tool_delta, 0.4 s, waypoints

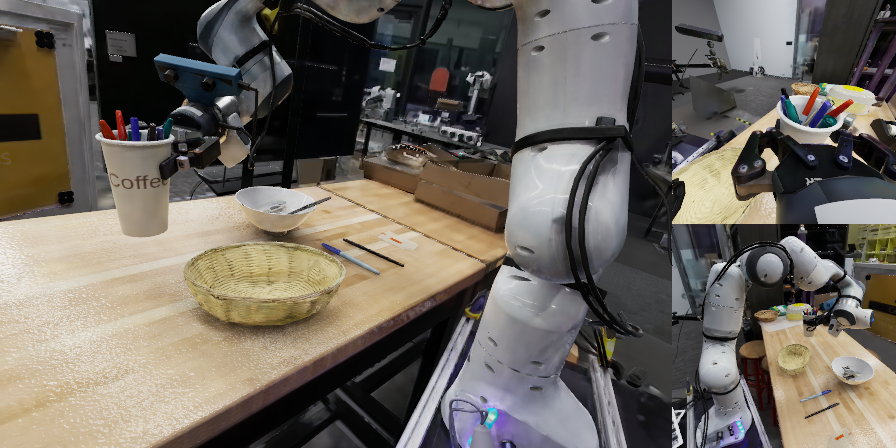R -245 157 498, -22 26 -94, -97 1 24, 81. Camera 350, 6 37 93, 99 -16 0

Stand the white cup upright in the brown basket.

R495361473499500499501
